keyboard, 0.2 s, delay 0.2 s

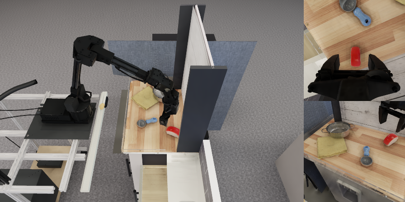R 56 648 494, 0 100 0, 42 0 91, 55. Camera 747, 0 75 66, 100 0 0

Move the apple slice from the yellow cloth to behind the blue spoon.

esc
